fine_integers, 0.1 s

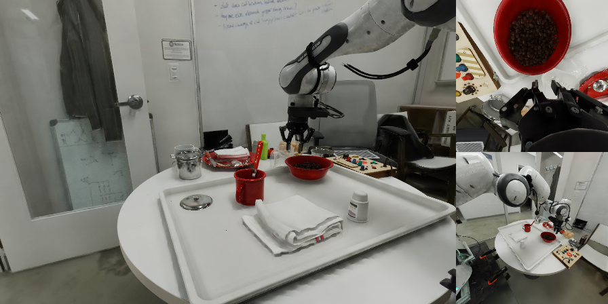R 776 -156 79, 4 6 -100, 51 86 7, 35. Camera 127 481 319, 85 -45 -26, -47 -88 -3
77628,-15615,7897,8264,30071,1041,3513

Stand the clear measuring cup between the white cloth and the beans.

78486,-15822,7243,8027,29809,1077,0
